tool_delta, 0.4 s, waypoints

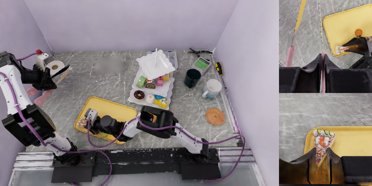R -272 909 359, -93 20 31, 31 0 95, 23. L -382 684 460, 51 72 48, 80 -17 -58, 5. Camera 941, 1 85 53, 100 -2 0

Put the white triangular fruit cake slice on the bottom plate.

R539515443499487500477 L500500500500500500495
